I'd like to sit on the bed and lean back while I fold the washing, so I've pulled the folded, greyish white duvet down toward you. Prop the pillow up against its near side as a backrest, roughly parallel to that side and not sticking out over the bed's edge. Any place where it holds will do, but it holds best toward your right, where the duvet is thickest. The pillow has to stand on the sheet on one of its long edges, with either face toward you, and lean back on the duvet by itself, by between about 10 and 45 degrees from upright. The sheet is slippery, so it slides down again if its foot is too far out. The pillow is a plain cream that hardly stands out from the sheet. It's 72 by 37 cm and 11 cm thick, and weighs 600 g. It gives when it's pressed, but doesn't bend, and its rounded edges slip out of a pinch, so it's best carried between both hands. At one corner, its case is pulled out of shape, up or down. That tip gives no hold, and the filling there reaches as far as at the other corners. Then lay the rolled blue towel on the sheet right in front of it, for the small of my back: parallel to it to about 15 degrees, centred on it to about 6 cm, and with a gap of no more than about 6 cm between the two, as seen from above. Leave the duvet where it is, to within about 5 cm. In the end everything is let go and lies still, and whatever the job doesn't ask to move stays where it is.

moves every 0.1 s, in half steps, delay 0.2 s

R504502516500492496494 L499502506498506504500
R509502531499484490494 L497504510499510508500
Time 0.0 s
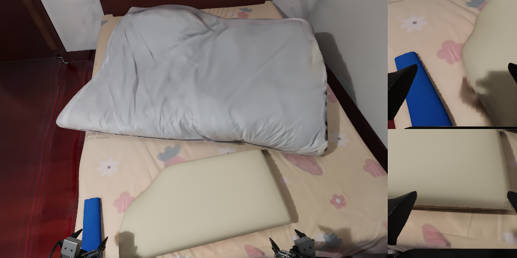C555 R578729298475557578596506526099e581682151 L417729301520555581597501475098e414685152

R517504550500474484486 L492504519499516512487
R521508564500468480489e631486580 L492506523498522514487e415480535
R529510579499460474480e650470607 L487508532496528519477e393472552
R529510585499456472485 L486514534494532523484
R534510589499456472479 L484512538497532525477
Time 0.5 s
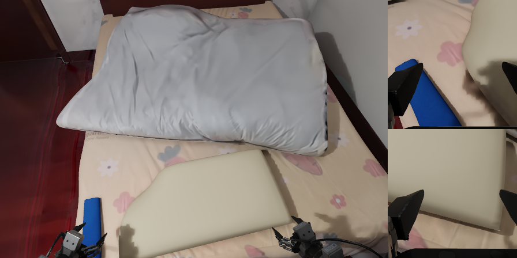C555 R581731311465562570586492550080e605679169 L417730306528559576590511458082e399682160

R534512589497456472485 L484510538497532525485
R536514589497456472479 L486512536494534523477e410456580
R538514588499458472485 L484512538494534523484e417450585
R520516576500464478479 L484514538495532525477
R530512551498476482485e528428596 L488510521498518514484
